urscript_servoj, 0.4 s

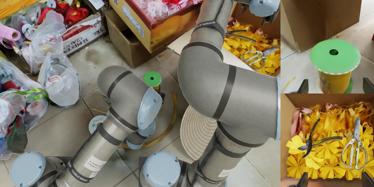R joints -110 -108 -80 -69 83 26, 579 -607 474, 17 -19 -97, -73 -68 0, 87. L joints -133 -155 -116 55 122 -21, 454 -198 91, 86 -9 -50, -11 -99 -1, 88. Camera -118 -168 1198, 44 2 -90, 1 -100 -2
servoj([-1.9196, -1.8767, -1.4003, -1.2015, 1.4559, 0.4516]) # right
rq_move(1) # right
servoj([-2.3248, -2.7058, -2.0317, 0.9559, 2.1264, -0.3695]) # left
rq_move(0) # left

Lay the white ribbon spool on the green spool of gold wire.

rq_move(0) # right
servoj([-2.3168, -2.3855, -2.1773, 0.2456, 2.1249, -0.5733]) # left
rq_move(116) # left
